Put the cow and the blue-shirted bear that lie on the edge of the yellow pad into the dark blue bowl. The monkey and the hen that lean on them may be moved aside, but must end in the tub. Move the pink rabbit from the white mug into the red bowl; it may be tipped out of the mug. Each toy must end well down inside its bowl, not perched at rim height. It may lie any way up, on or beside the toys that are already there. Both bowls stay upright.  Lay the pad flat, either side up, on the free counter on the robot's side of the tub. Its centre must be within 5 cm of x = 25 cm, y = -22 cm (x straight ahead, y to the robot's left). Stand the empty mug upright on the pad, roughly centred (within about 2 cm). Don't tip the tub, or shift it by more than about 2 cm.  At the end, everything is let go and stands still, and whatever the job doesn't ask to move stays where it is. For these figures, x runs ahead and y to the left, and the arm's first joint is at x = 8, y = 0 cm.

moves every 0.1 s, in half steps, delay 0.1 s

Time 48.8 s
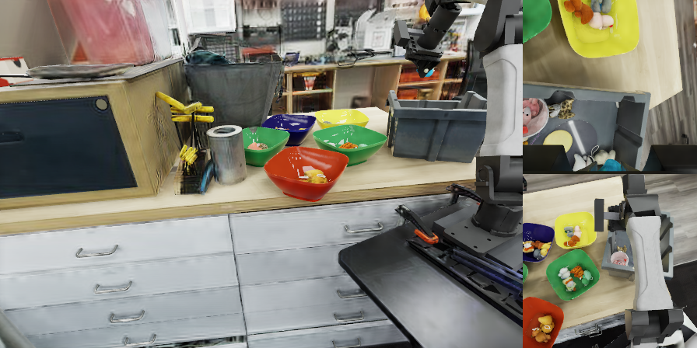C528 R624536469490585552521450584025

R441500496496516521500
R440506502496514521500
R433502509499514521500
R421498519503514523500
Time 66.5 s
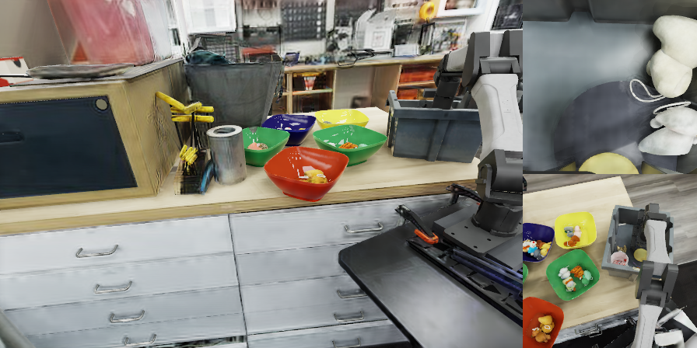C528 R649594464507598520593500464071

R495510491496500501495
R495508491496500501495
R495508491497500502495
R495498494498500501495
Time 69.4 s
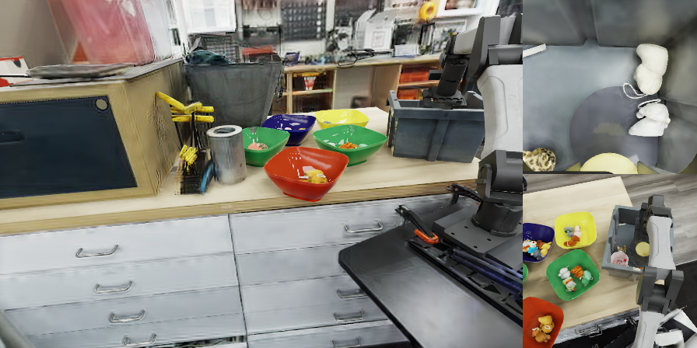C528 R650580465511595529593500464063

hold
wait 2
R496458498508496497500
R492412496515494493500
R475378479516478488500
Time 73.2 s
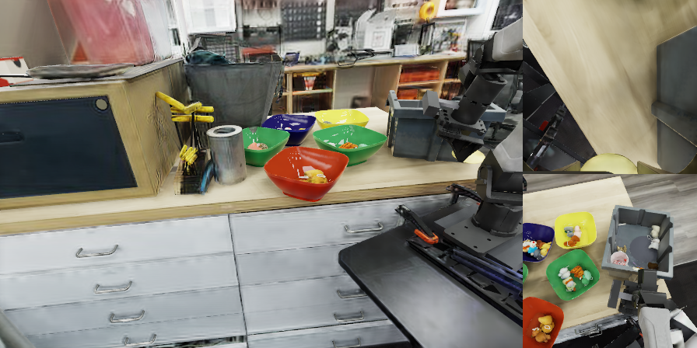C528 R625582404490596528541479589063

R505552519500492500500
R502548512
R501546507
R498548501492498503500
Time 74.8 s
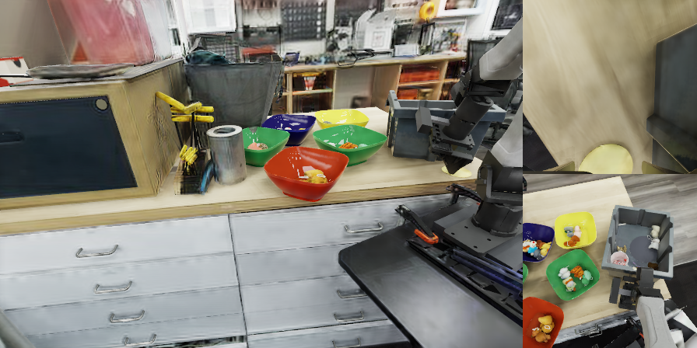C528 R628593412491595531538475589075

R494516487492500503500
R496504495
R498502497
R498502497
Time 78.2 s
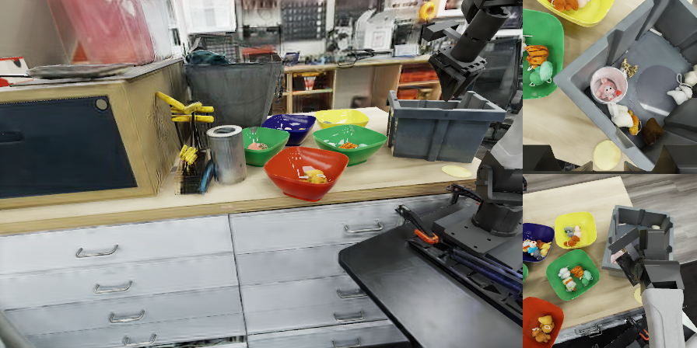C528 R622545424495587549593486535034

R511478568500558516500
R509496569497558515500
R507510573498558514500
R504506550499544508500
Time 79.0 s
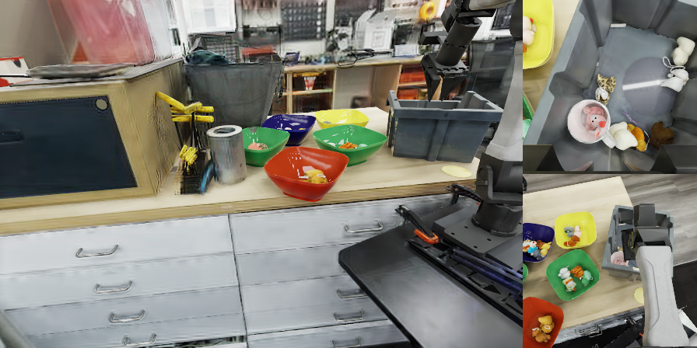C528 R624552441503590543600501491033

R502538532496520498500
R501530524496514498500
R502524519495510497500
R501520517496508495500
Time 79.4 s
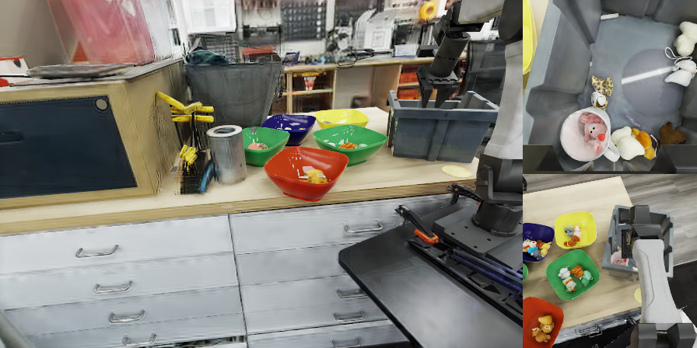C528 R625560444504592538598503482033

R502516516496506495500
R501510517499504496500
R501508517499504496500
R501508517499504496500
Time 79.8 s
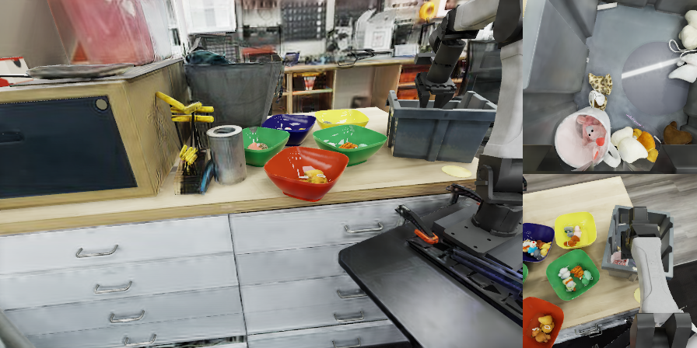C528 R625564444504594534598503481033

R501508517501504494500
R501502517501504494500
R501496517502504493500
R501492514502504493500
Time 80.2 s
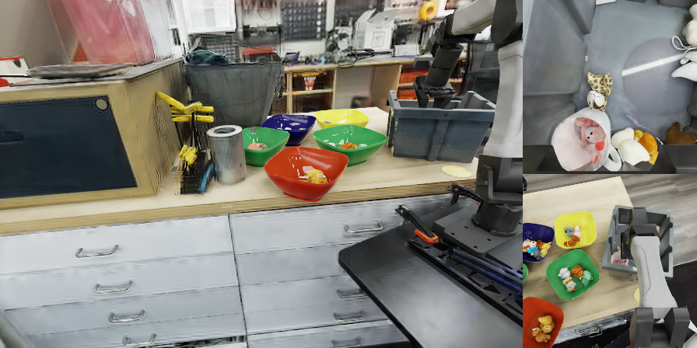C528 R625567445503595532598504480033

R501490514503502495500
R501488514505502493500
R501488514505502493500
R501488514505502493500
R502490512503502495500
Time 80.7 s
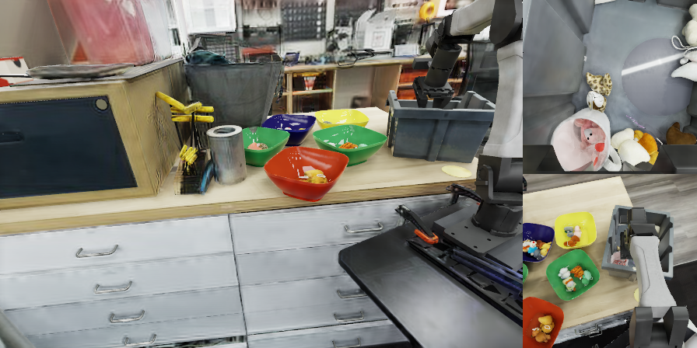C528 R625567445505595532598502480033

R503494508
hold
hold
hold
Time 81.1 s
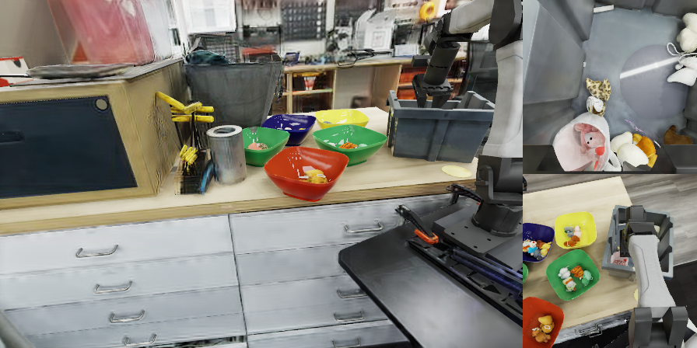C528 R625566447507594534598500479033

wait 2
R500526503492498503500
R502552506485498504500
R501564504482498504500
R500564497482498504500
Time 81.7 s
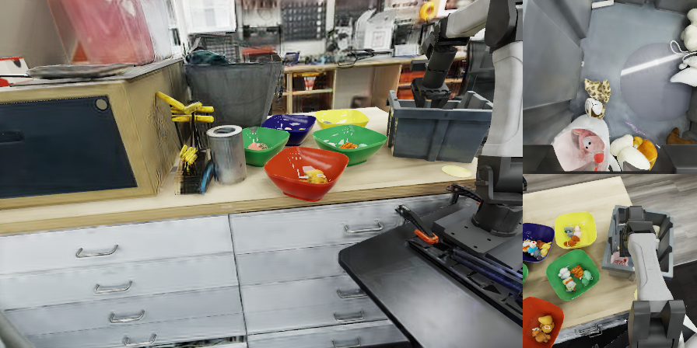C528 R625570448506595530598500479033

R499544496488498504500
R499530496492498503500
R500524497494498502500
R500522497494498502500
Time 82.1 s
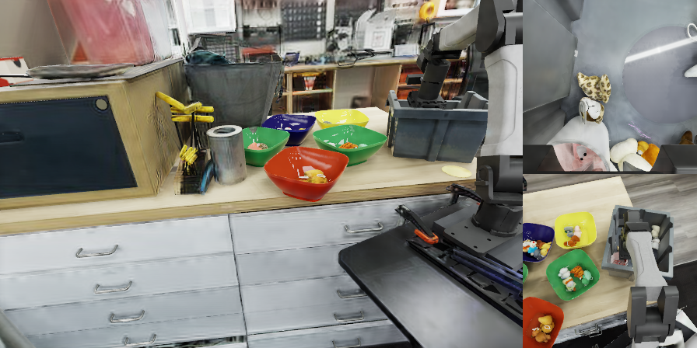C528 R625578447505597522598500479033

R500516497
R500508497
R500502500498498501467
R500500500501498502467
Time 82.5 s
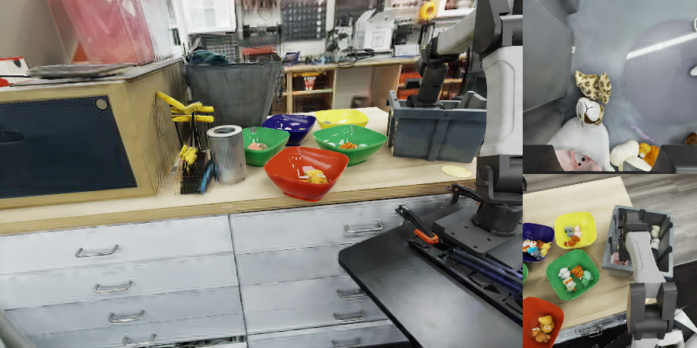C528 R625581447505598520598500479026

R500500500501498502481
R500500497498498501493
R500500497498498501493
R500500497498498501493
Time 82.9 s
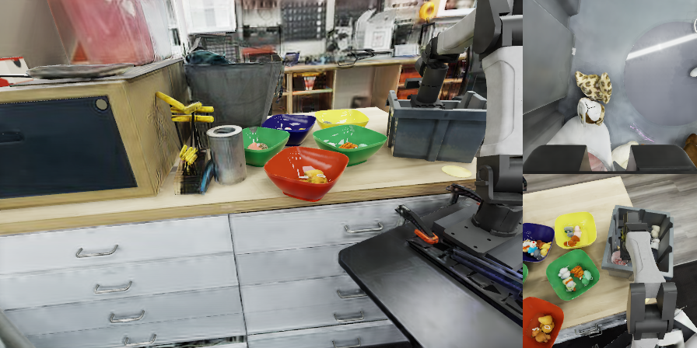C528 R625581447505598521598500479007

R502488499503498500493
R503474500507498499493
R505454503512500498493
R505434506518500496493
R510410510525502496493
R517386512533502494493
R514390512532502495493
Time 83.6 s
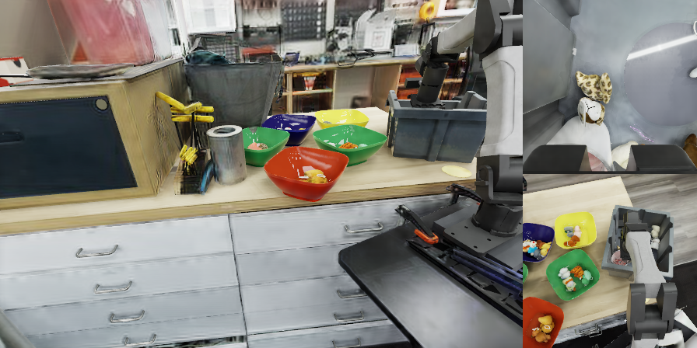C528 R625579447505597522598500479007

R513404510528502496493
R509428508520502497493
R506444508516502498493
R505448506516502498493
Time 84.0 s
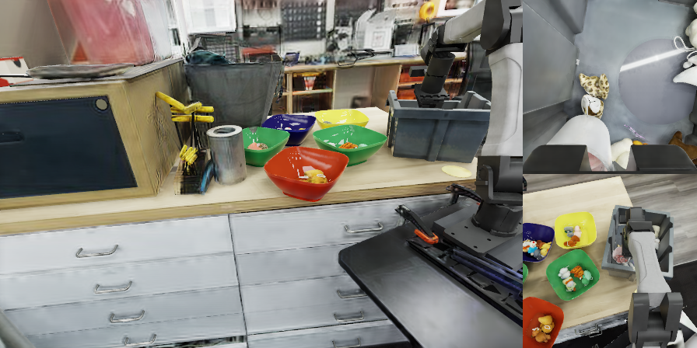C528 R626573448506596528598500479007

R505448506514502499493
R505448506514502499493
R504456505512502498493
R501472502507500499493
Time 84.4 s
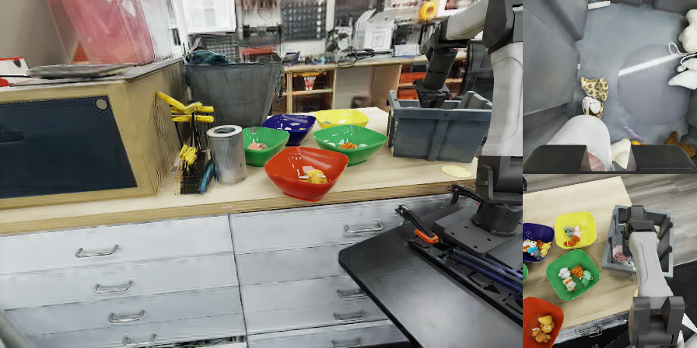C528 R627569449507594532598500478007

R498492497
R498510494
R498514494
R498512497
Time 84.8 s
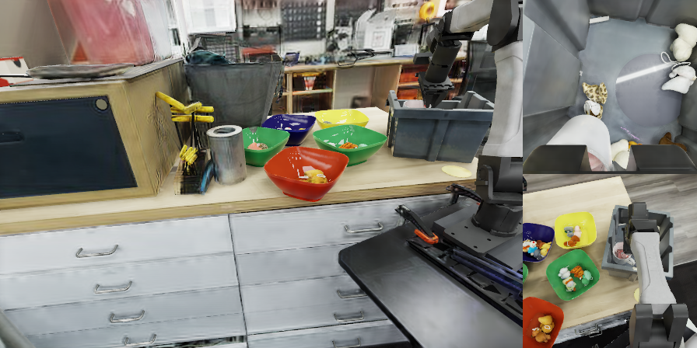C528 R627565450508593536598500478007

R498512497
R499512498
R499512498
R497512500
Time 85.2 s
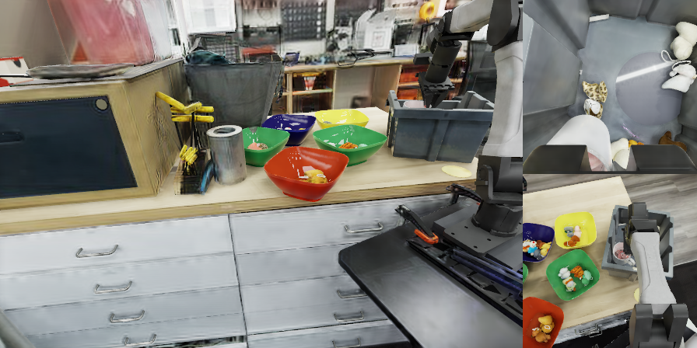C528 R627565449508593535598500478007

R499512498
R499510498
R503466495510506500493
R508422491523512500493
R516398482528526503493
R521378475533540507493
R518376468535548508493
R513386464532552511493
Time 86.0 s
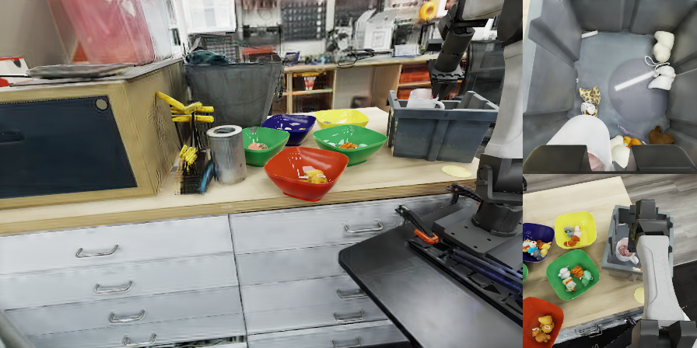C528 R631554447511590543594504467007

R503398459528552513493
R503404452527554514493
R500412439525558516493
R500420429525560516493
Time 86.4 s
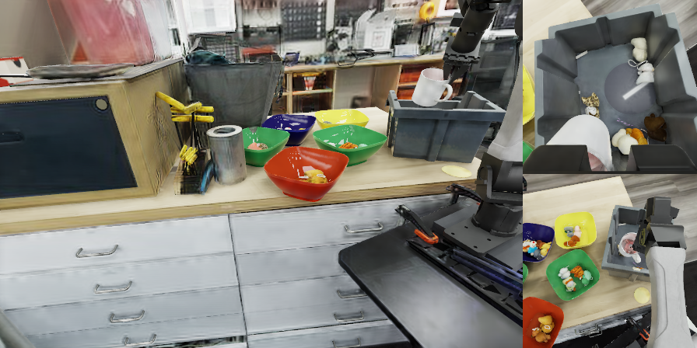C528 R631540442515585551584516448007

R494442415520560515493
R492464407514560517493
R495484430508548514493
R496496431506546513493
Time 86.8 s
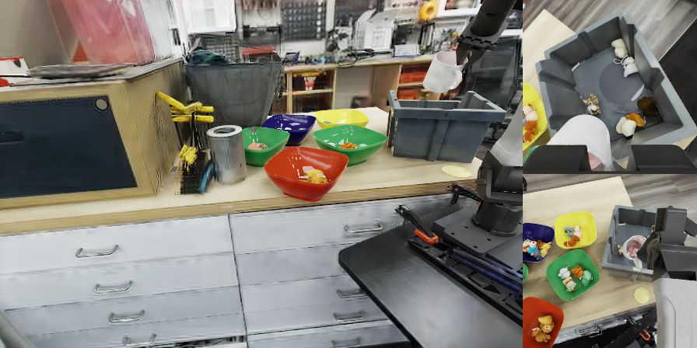C528 R630531429522581554567528431007

R495502430506548513493
R497504436506544511493
R496506427507546512493
R494510425507548512493
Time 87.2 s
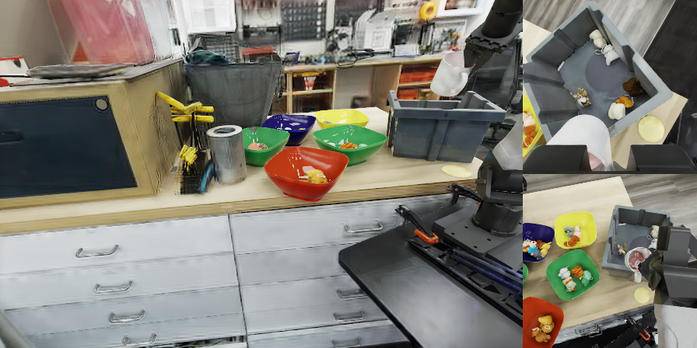C528 R628532419525583550551532421007

R497512436506544511493
R498520433506546511493
R498526433506550511493
R500526442505544509493
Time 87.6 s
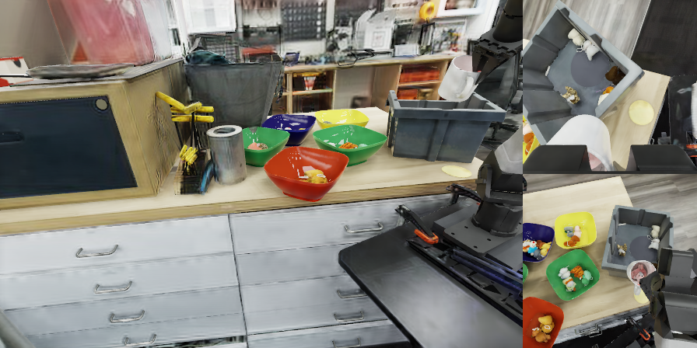C528 R626534407528584546534536413007

R501534440503548510493
R502542442504552512493
R506538457503544508493
R507546461502546509493
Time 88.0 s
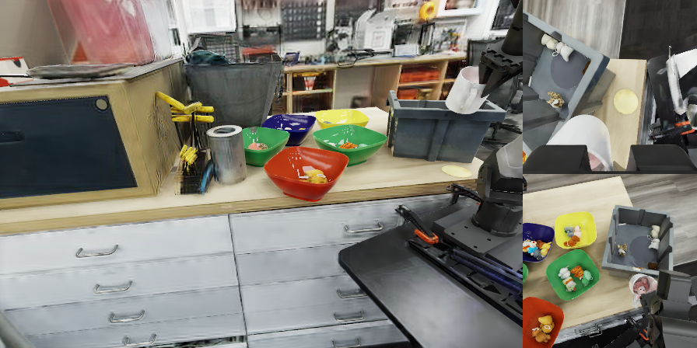C528 R624540397530587540514538408007

R511554468503550510493
R518576478502558512493
R524584489502560512493
R525556503504548505493
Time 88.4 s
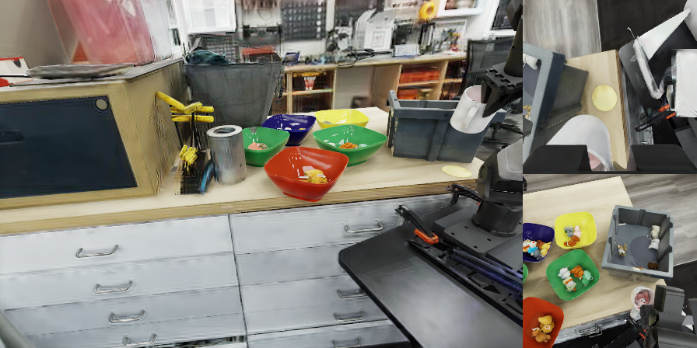C528 R623551389530591529491533406007

R534550527507546502493
R542550546510546500493
R543554550507542499493
R545562556498538501493
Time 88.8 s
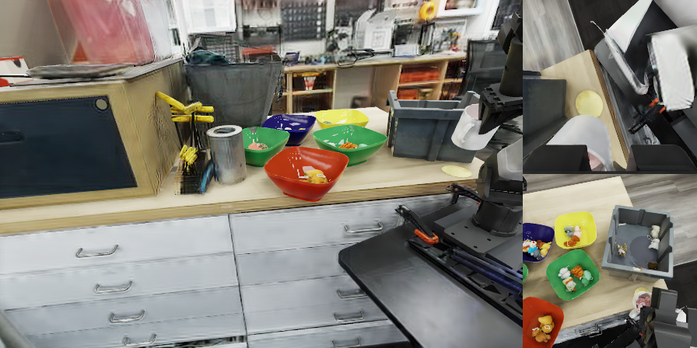C528 R624560389528594520471529409007

R548564564493534501493
R548558567492530499493
R545560564486520498493
R543554560480512501493
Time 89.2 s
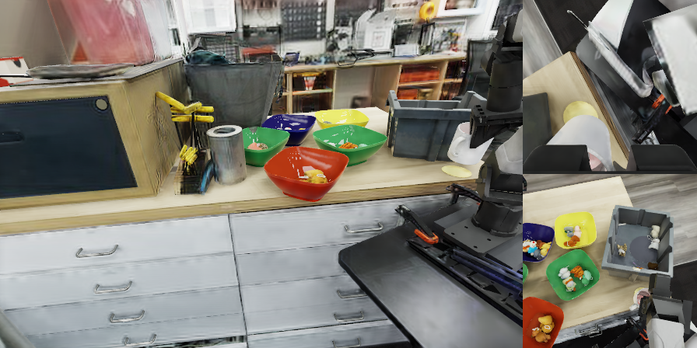C528 R627572394523597505457515411007

R539542556483506498493
R537530553489504496493
R531520539495504491493
R527518527495504491493
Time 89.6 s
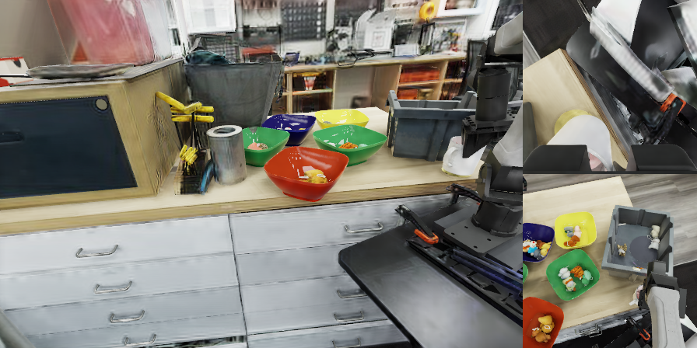C528 R629581399517598491455499411007

R523512520498504491493
R522508518500504490493
R521502517501502489526
R521502517501502489526
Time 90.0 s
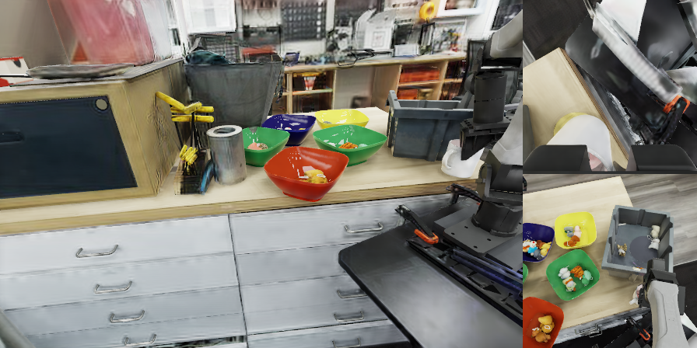C528 R630583400516598488455496411008

R520502515501502489523
R519506511500502490500
R517508505498502491500
R514508504499502493500
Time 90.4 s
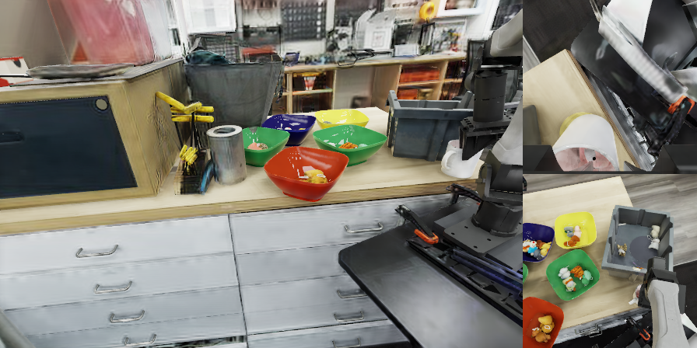C528 R631582402518598489454498411034

R509504505
R505482503509502493500
R501460502518500491500
R502432503530500486500
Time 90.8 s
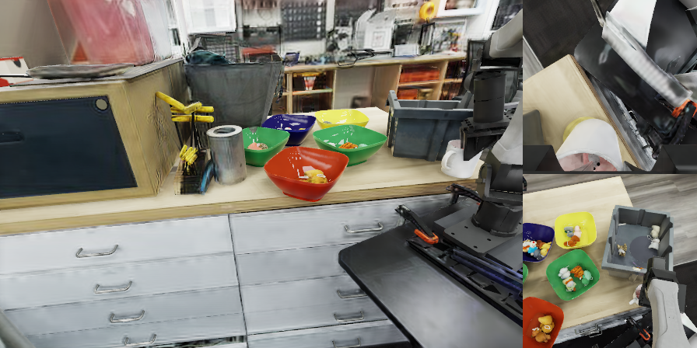C528 R632582402520597490453500411033

R501412502540500483500
R499406498542500482500
R495412494539500485500
R494450489516476488500
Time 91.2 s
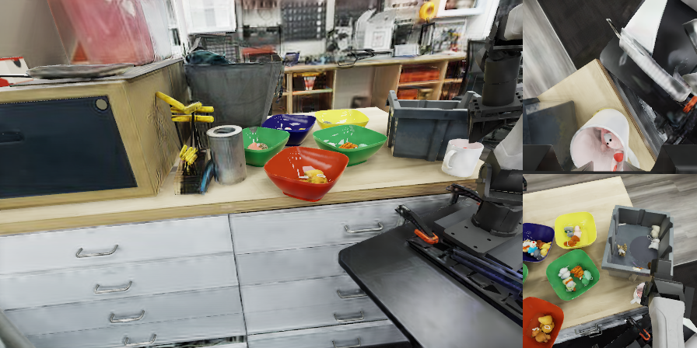C528 R634568405530595510454524414033

R493480488494454489500
R494500489472420487500
R495500494462394481500
R496498495455378479500
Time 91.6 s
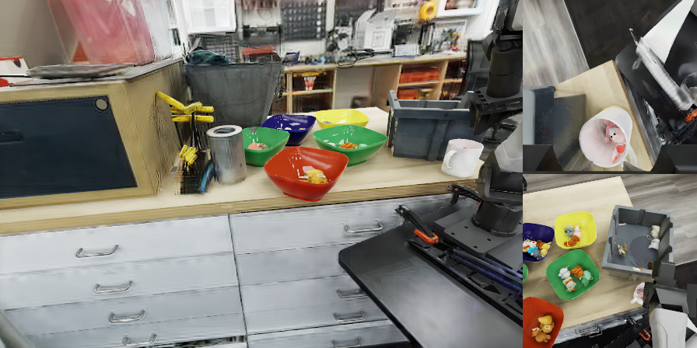C528 R634564405533593516475525407033

R495500491453368476500
R494500489450364476500
R496500485447362475500
R499498486447362475500
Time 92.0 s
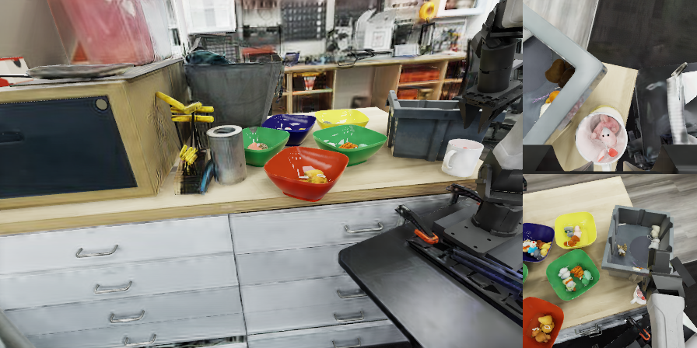C528 R633564406533593516535504406033

R502498486447362475500
R503498485447362475500
R503498485447362475500
R506496488447362475500
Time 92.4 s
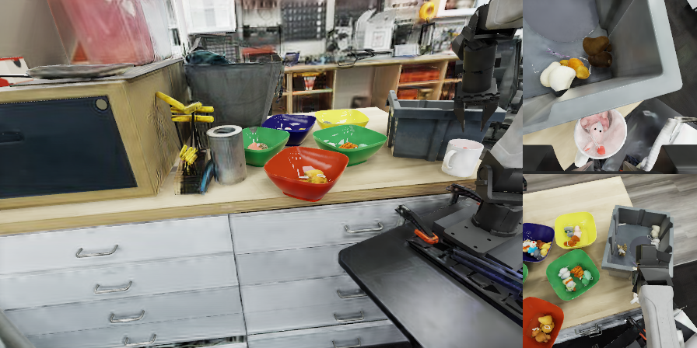C528 R632564406533593516583479449033

R507498489446364474500
R506502488443364474500
R506506485443364474500
R505512481440364473500
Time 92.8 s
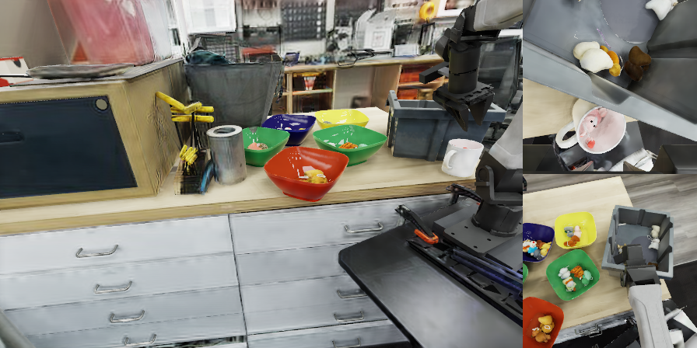C528 R632563407535592518592463515033

R507510479440364473500
R505502483450378476500
R504496486458392480500
R494506489464414480500
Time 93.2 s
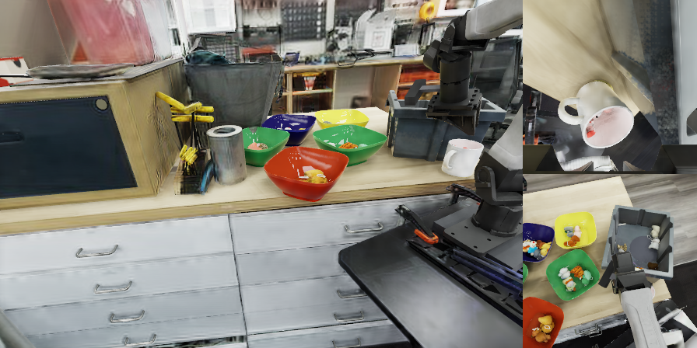C528 R632564405535592515559466573033

R483518488464432477500
R474528487466444476507
R474530487467450475507
R479532486469456474513
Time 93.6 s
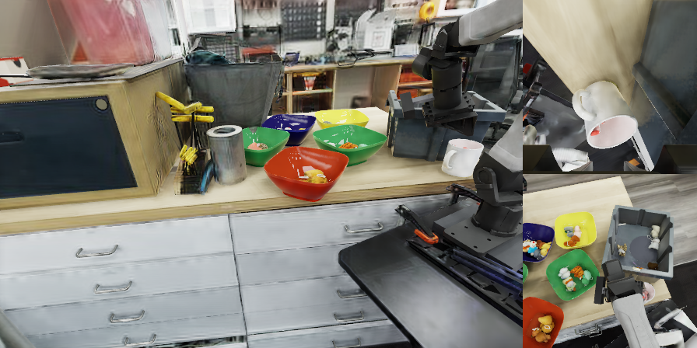C528 R629565405540590515528473592038

R480534488469458471508
R482532487471458470514
R482528487474460470508
R492520486480470478505
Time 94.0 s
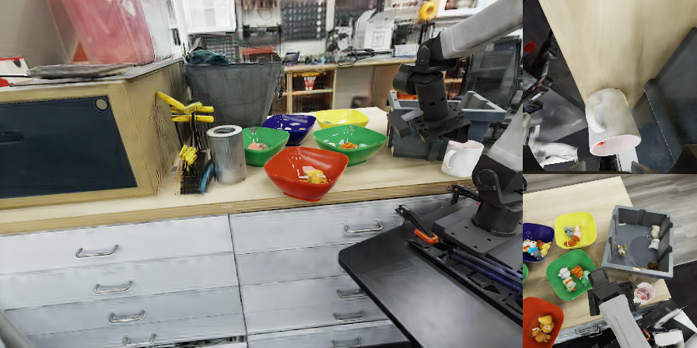C528 R624569405549586514504482598055

R493518488481474479500
R494516489482474481500
R487520487479472481500
R489522486479472481500
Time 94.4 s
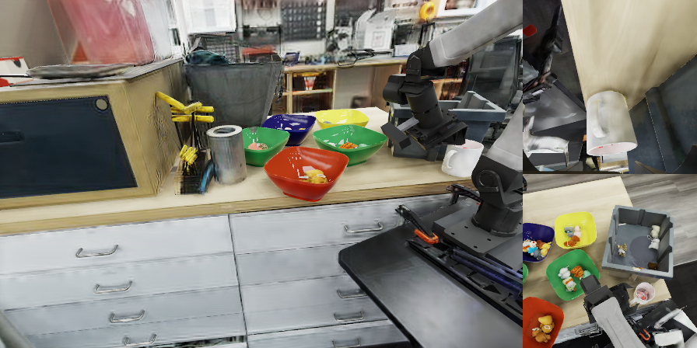C528 R622570406556581516490488599057

R490520485481474479500
R490518485481474479500
R493516485482478481500
R500514487486484488500
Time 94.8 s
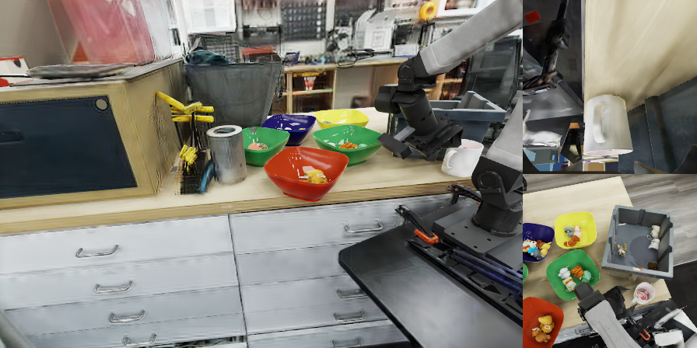C528 R620571406561577518478494597057

R506512485488490492500
R508510484489492493500
R508512484489494496500
R505512483489494496500
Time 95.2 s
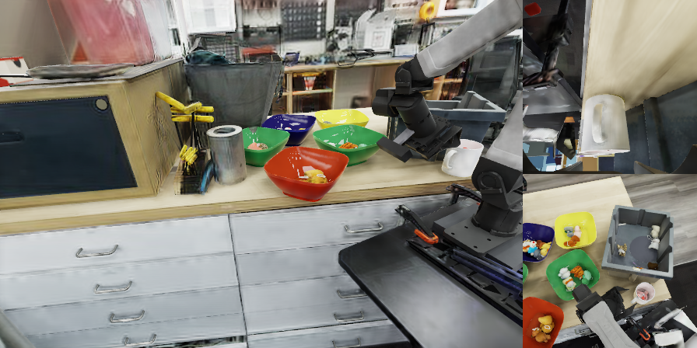C528 R620572406563575519474497597057

R503510488492496499500
R501504492
R499502496
R499500496
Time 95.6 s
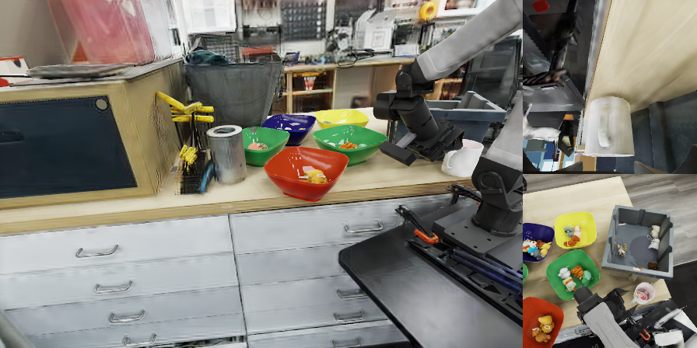C528 R620573404564575518472501596057

hold
hold
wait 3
R508524497498490501500
R516542498498482501500
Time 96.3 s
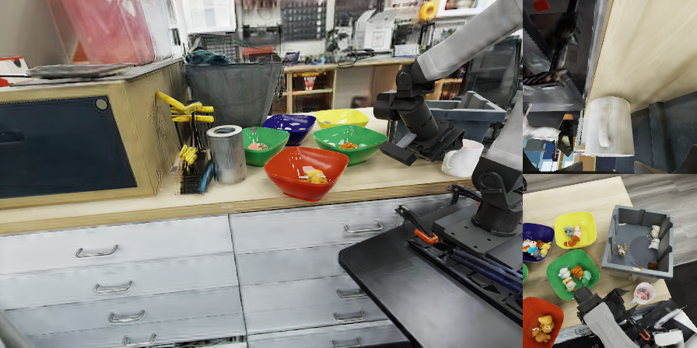C528 R620573404563575518471501596057

R516546500501480502500
R509538518505484503500
R506530531511488504500
R508526532511492504500
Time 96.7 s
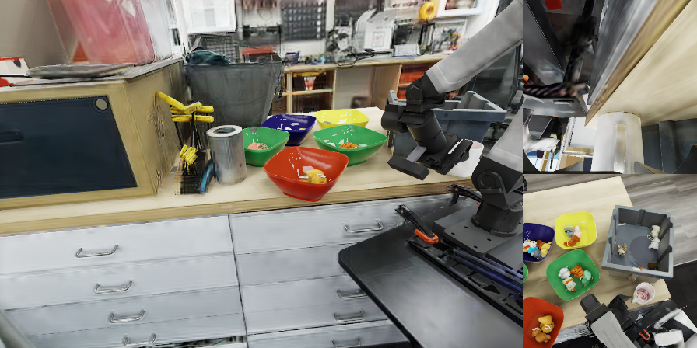C528 R623580401562576521462506592057

R504518525510496503500
R504514525510498503500
R505514522507500502500
R508518517
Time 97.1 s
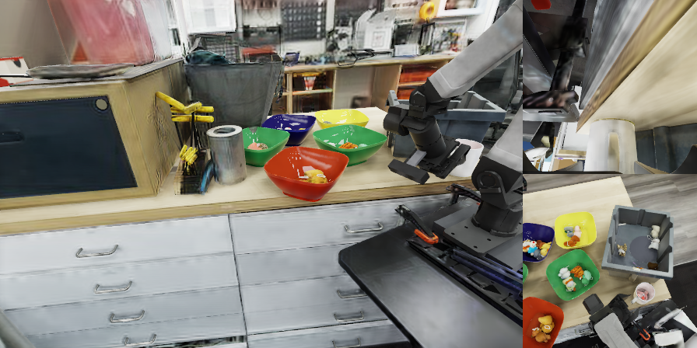C528 R623583403560576525459503591057

R510518513
R510522510
R510524510
R510522510
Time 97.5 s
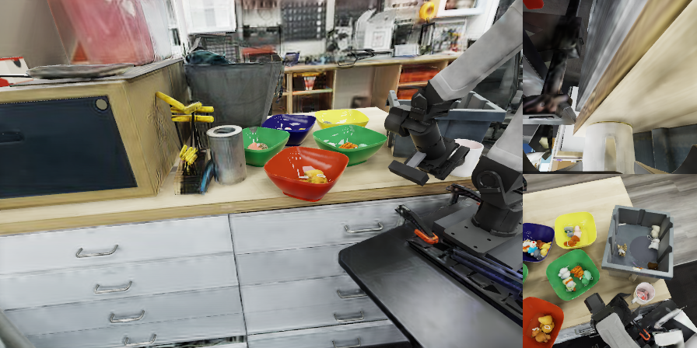C528 R624584404560576526459501591057

R507516509
R506512508
R505510506
R505510503
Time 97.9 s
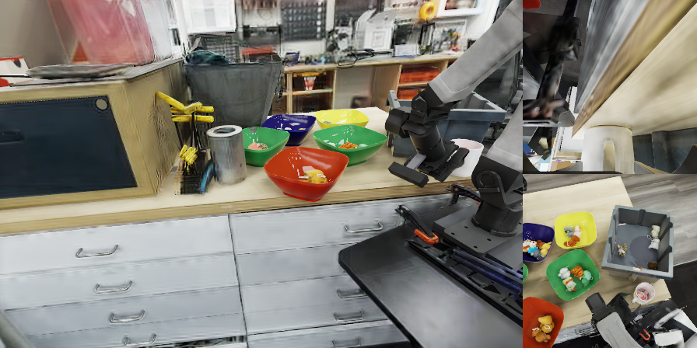C528 R624586405560576526459501591057

R507510502
R505508503
R502504503
hold
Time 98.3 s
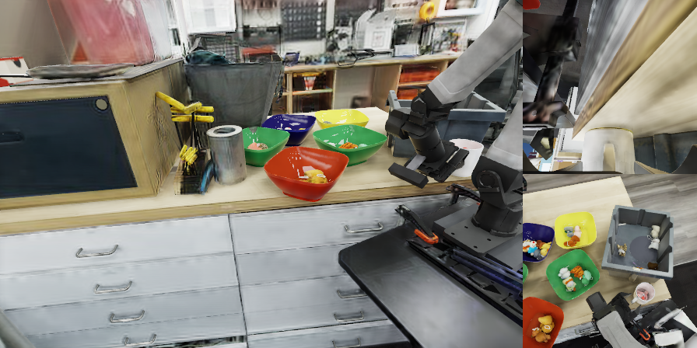C528 R625587405560576525460502592057

hold
R500500500500500500460
R500500500500500500460
R500500500500500500460
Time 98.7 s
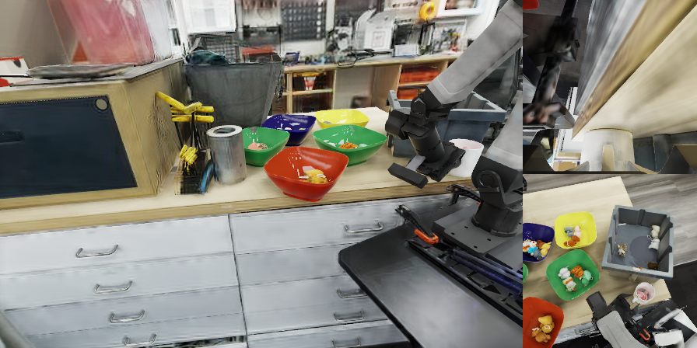C528 R625587405560576525460501592032

R500500500500500500478
R502500499500500500490
R502500499500500500490
R502500499500500500490
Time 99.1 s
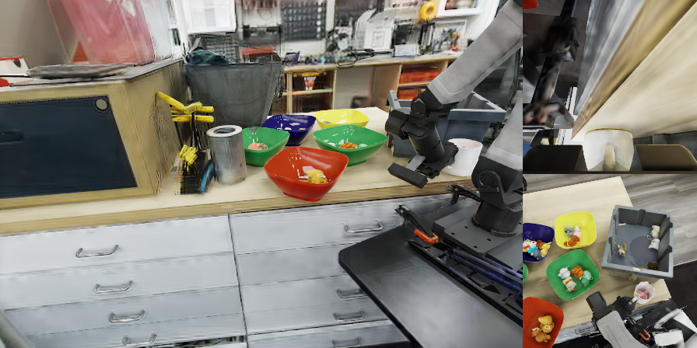C528 R625587405560576526460501592010

R511482504504500492490
R521464507506500485490
R516436498506500485490
R510406490507500487490
R508410491507500487490
R506424501508502488490
